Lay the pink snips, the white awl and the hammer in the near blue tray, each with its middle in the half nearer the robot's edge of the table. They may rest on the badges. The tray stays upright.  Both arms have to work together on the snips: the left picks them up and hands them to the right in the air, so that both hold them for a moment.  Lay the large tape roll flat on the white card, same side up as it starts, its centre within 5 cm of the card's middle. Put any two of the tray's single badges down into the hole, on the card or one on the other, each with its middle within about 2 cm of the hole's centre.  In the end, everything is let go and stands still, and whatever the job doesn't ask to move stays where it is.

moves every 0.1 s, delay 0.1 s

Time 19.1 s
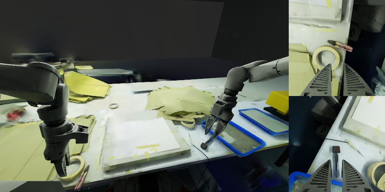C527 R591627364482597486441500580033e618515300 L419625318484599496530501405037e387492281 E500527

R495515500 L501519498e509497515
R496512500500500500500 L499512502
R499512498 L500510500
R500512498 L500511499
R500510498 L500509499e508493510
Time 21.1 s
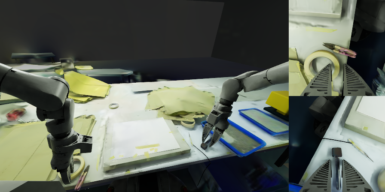C527 R589637363481597486440500580033e616518302 L420636318484599495530500405037e395488291 E500527

hold
hold
hold
R500500500500501500466 L500500500500500500463
R500500500500501500466 L500500500500500500463
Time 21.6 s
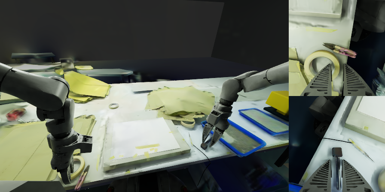C527 R589637363482597486441500580015e616518302 L419636318484599495530500405018e395487291 E500527

R500499500500500500485 L500500500500500500482
R500499501500500500488 L500500500500500500486
R500499500500500500488 L500500500500500500486
R500499500500500500488 L500500500500500500486
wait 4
R500483500500504501490 L500485500
R500466500499508502490 L500469500
R503454503500513502490 L507455505501503500490
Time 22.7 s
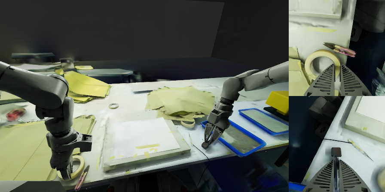C527 R589631363480597486445501583012e618515299 L420631318484599494530499405015e397484290 E500527

R508450505500516502490 L512450512501505501490
R513464506500517502490 L520465518501509501490e524469502
R516481507501515501490 L526483520501512501490
R518491504500514500490 L529493519500513500490
R518494505500514500490 L529498515499513500490
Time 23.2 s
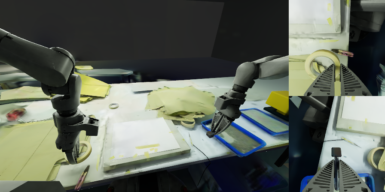C527 R595617365476597491468501595012e622509292 L430616326484599498516501401015e405472290 E500527

R520497505501514500490 L529500517499513501490e532492522
R521499505501514500490 L530502518499513501490e533494522
R519499506501515501490 L530502518499513501490
R520500506500515500490 L530502518499514501490
R521500505500514500490 L530501519500514501490
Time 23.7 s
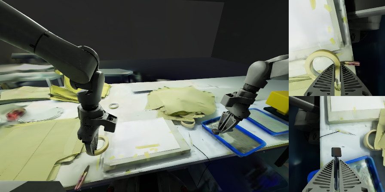C527 R606616367475597497491500600012e625509287 L446616336483599502493501400015e419469299 E500527

R521500505500514500490 L530501518500513500490
R522500505501515500490 L531502518499513500490
R522500506501515500490 L531502519499513500490
R521500506500514500490e504509494 L531501519500514501490
R521501506500514500490e503509495 L531501519500514501490
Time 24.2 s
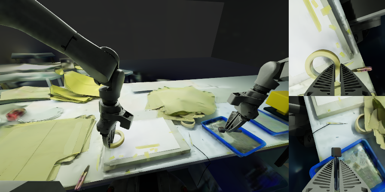C527 R616615371475597504515499599012e627510284 L461616346484599505471501404015e432470305 E500527

R523504501499514499490 L531501518499513500490e519508511
R523504502499514499490 L531502518499513500490e518510511
R522502504500515500490 L531502518500513500490
R522502504500514500490 L532502518500513501490
R522502504500514500490 L532501518500513501490
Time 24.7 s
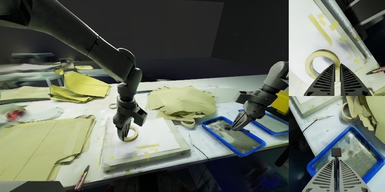C527 R627616372478597509538500593012e628513283 L476616356485599509451501413015e442473310 E500527

R522503504500514500490 L532502518499514500490
R521502504500514500490 L531501518499513500490
R523509504500516499490 L531505518500513500490
R524514505500516499490 L530510517500513501490
R519514502499512500490 L522510511499509501490e512517509
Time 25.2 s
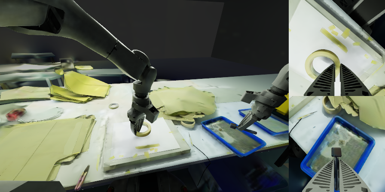C527 R638619375482597515560499580012e628515284 L491618366488599512433501426015e452477313 E500527

R511518500499507500490 L513512505499505500490e506515508
R505521500499504500490 L506515502500503500490
R503520499 L504514502
R502513500 L503509502
R500511500 L501507502
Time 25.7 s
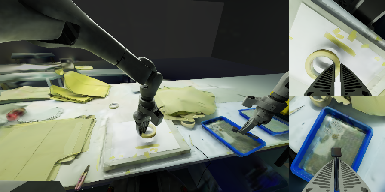C527 R642626375483597514566500575012e627518286 L496623368488599512429500429015e456483316 E500527

R499510501 L500507502
R499510501 L499508501
R499507501 L499506501
R499507501 L499505502
R499507502 L499506502
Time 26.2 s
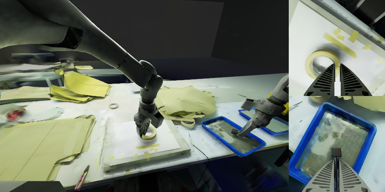C527 R642630375483597514566500575012e626520287 L496626368488599512429500430015e456485317 E500527

R499506501 L499505502
R499505501 L499503502
R498504501 L499503502
R498504501 L499503502
R498503502 L499503502
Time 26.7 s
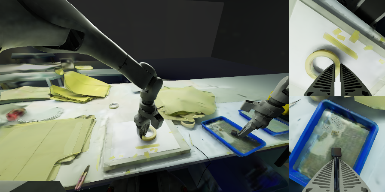C527 R642632375483598515566500575012e626521287 L496628368488599512429500430015e457486317 E500527

R498502501 L499502502
R499501501 L498501502
L498500502
R499500502 L499500502
R499500501
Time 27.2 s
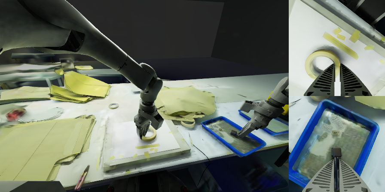C527 R642633375483597515566500575012e626522287 L496628368488599512429500430015e457486317 E500527

hold
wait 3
R500500500500501500515 L500500500500501500522
R500500500500501500515 L500500500500501500522
R500500500500500500514 L500500499499500500519
hold
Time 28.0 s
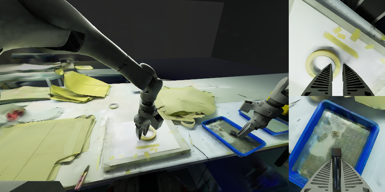C527 R642633375483597515566500575024e626521287 L496628369488598513429500430034e457486317 E500527

hold
hold
hold
R500484500 L499483499
R500468500 L499466499
R490458500500505499500 L489461492498505497500
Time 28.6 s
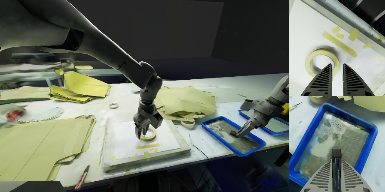C527 R641627375482597515566501575025e626519286 L495622368488599512429499430034e453484316 E500527

R479457500499510498500 L476465484495510494500
R469473501499512498500 L468480482493511494500
R465491500499513498500 L469493483493511494500
R467502496498512499500 L473501483493510494500e459504495
R468503496498512498500e498503504 L474502482493510495500e462507495
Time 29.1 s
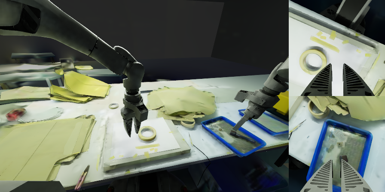C527 R627618375488598516580500561025e627511284 L482615359498600502417500445034e436477311 E500527

R467504496497513498500e497506508 L471504480492510495500
R469510490496512499500 L473505480492509495500
R470512489495512499500 L472504482492510496500
R467510491496513498500 L470504482492511496500
R470510491496512498500 L472504483493510497500
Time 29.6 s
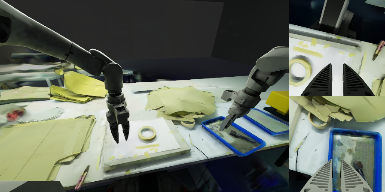C527 R610618376493598516592500540025e625512288 L468617349505599488408499462034e422482310 E500527

R471510490495512498500 L472504482492509497500
R468509493496513498500 L471505481491510497500
R471508495497511498500 L471506482492510498500
R470507497497511499500e490491513 L471506481492510498500e500509505
R467507497497512499500e488489515 L469505480491511498500e504510507
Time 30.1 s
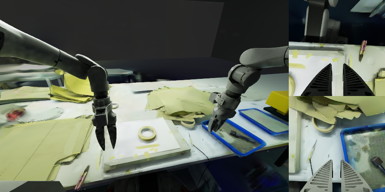C527 R594623371497599510598501519025e621512295 L454619340505596472402499478034e417488310 E500527

R470502502499511498500 L474503484492510498500
R470502502499511499500 L475504484492510499500
R471504500498511499500 L473506483493510500500
R475504499498509499500 L476506484494508500500
R481505498498507499500 L481504488494506500500e509508507
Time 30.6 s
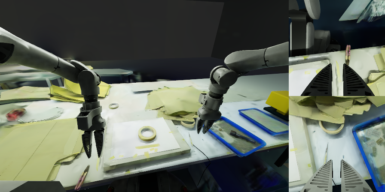C527 R578623372499600508600501499025e616509301 L442621331502591460400500495034e418493314 E500527

R485505497498506500500 L484503491495505500500e511506507
R488505497499505500500 L490501494497505500500
R491504497499504499500 L492501494498504500500
R492504497499503499500 L493502495498503500500
R493504498499503500500 L494502496498502500500
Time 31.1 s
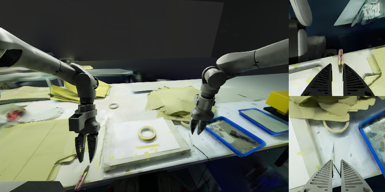C527 R572624372500600506600500490025e613508304 L436622327499589454400500502034e420497316 E500527

R494504497 L494501497498502500500
R494503498499502500500 L494501497498503500500
R493503498499503500500e494494505 L494501496498503500500
R496502498e494494504 L496501497
L498500500
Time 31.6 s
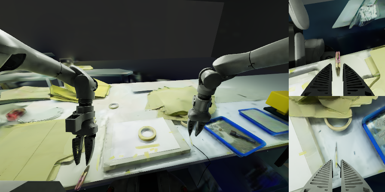C527 R569626371500600505599501486025e611507305 L433623325497587451400500505034e421499317 E500527

Le505498501
Le505497501
hold
hold
hold
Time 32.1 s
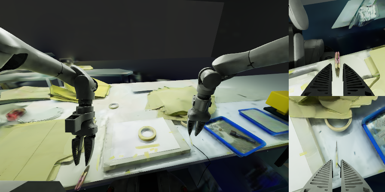C527 R569625371500600505599501486025e611506305 L433623326497587451400500506034e422498317 E500527

hold
hold
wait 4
R500509500 L499511496500500501507
R500518500 L499520493500500501507
R502516499 L502516493
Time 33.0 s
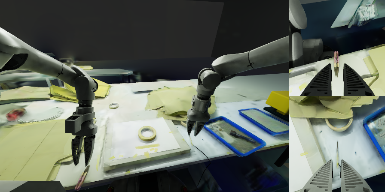C527 R568628371499600505599501486025e611507306 L432626325495588452400498507040e421499317 E500527

R503514499 L502514493
R503513501 L501514494
R503512500 L501512494
R503510500 L502510495500498499500
R503510500 L502510496
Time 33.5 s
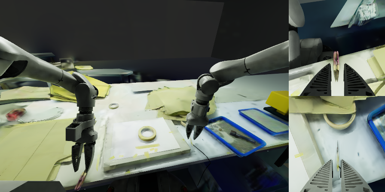C527 R568633371499600505599501486025e610510307 L432631323496587452400499506040e419503317 E500527

R503508501 L501508497
R503507501 L502507497
R503507501 L502507497
R502507500 L502507497
R502506501e500510501 L501506498
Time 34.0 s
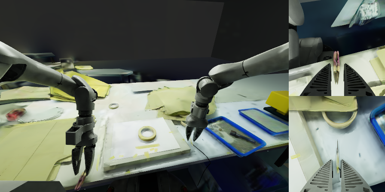C527 R568636371499600505599501486025e610511307 L432635322497588452400499505040e418505317 E500527

R502505501e501510501 L501504498
R504505499 L502503498
R504504499 L502503499
R502503500 L502503499
R502502501 L502502499
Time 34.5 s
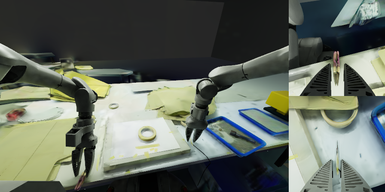C527 R569638370500600505599501485025e611513307 L432636321497587452400499505040e417506317 E500527

R502501501 L502501500
R502501501
R502501501
R502501501
R502501501
R502501501
R502501501
R502501501
R502501501
R502501501
R502501501
R502501501
R502501501500499499474 L500500500500500500460
R502501501500499499474 L500500500500500500460
R502501501500499499491 L500500500500500500480
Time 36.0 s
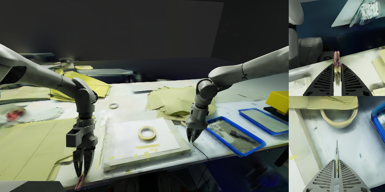C527 R569638371500600505599501486005e610514307 L432636321497587452400499505018e417506317 E500527

R501501500500499499495 L500500500500500500483
R501501500500499499495 L500500500500500500483
R501500499500500500495 L500500500500500500483
hold
hold
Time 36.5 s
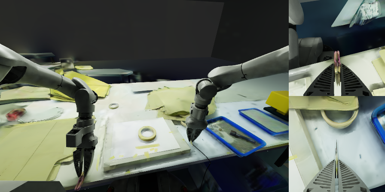C527 R569638371500600505599501486005e610514307 L432636321497587452400499505018e417506317 E500527

hold
hold
hold
hold
hold
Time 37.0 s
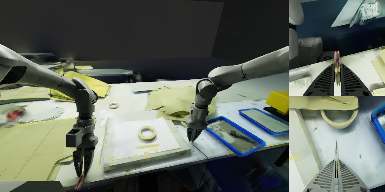C527 R569638371500600505599501486005e610514307 L432636321497587452400499505018e417506317 E500527

hold
hold
hold
hold
hold
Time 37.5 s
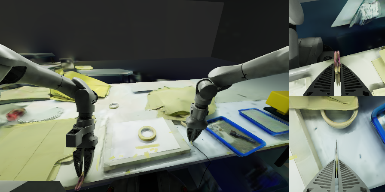C527 R569638371500600505599501486005e610514307 L432636321497587452400499505018e417506317 E500527

hold
hold
R500491500501496500495 L500483500
R500483501503493499495 L500466500
R499471502505490500495 L502450504500499500490
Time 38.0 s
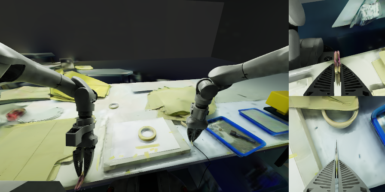C527 R569635371501600506600500491005e612512306 L433631320498587451400500504018e419502316 E500527

R499464501506488500495 L506442506500498500490
R503462500506487501495 L521450514500494501490
R507463500506486501495 L535461520499489501490
R516474498503489501495 L535480522499488502490
R521483496501492501495 L530493520499489502490
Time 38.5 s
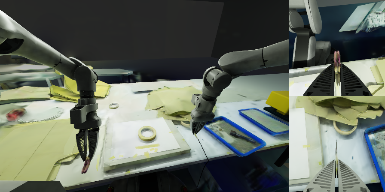C527 R572620371498599515599499514005e617506298 L446610326507586449401501488018e427490316 E500527

R525489495500493501495 L530500517499489501490e513508507
R517492497500496501495 L519502510499493501490e503507504
R518495497499497501495 L520502509498493501490
R522497496499496500495 L527501512498490501490
R527498495499496500495e507509491 L532501514498489501490
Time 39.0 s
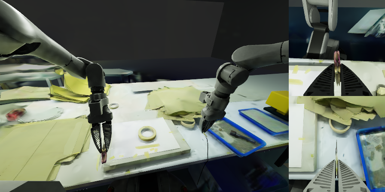C527 R584618368497599514597499524005e621507293 L460610332515584449404500472018e434493319 E500527

R517498497e505507494 L520501509498492501490e503506503
R518500495498498501495 L520501510498492500490e502507503
R522501494498497500495 L527501512498489499490
R527501494498497500495 L531502514498489500490
R517500495498498501495 L521501509499493500490
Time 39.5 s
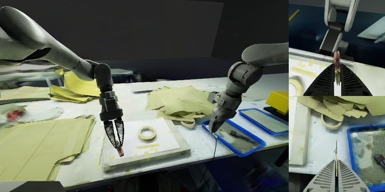C527 R595617367497599512595499530005e624509290 L474610339525582449411500455018e438496321 E500527

R517500495498498501495 L521501509499492500490
R522500494498496500495e502495496 L529500513498489500490
R526501493498496500495e502493494 L535500515498488499490
R516496500 L522501509499493500490
R515496502500498500495 L523501509499492500490
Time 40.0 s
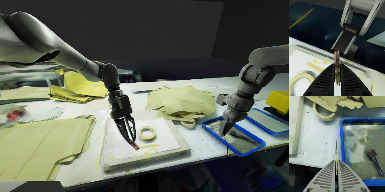C527 R605618364497600508594500535005e625509288 L487611344533581452419499442018e442498322 E500527

R522499497499496500495 L531500513498490499490
R526499495498496500495 L535500515498488498490
R516498496e500489496 L522502510499492499490
R515501498499498500495e500489497 L523501509499492499490
R517500503501496500495 L531500512498490499490
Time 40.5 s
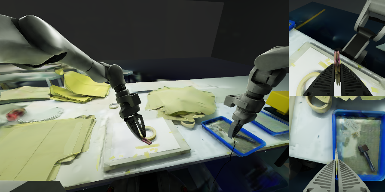C527 R616619361498600505591500541005e626508286 L500611350543579457429500429018e445499322 E500527

R523505500500496500495 L535500514498488499490
R514504499 L523501509499492499490
R508506501 L523500509499493499490
R506511501500499500495 L530500512499490499490
R507516498 L535501514499488498490
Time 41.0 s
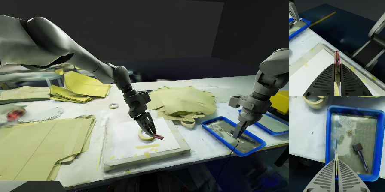C527 R623622361498600505590500545005e626508285 L515611357552577464443500418018e449499323 E500527

R504512498 L523500508499492499490
R502510499 L524500509499492499490
R501511500 L530500512499490499490
R500511500 L532500512499490498490e503501500
R499507500 L519501506499494499490e499502501
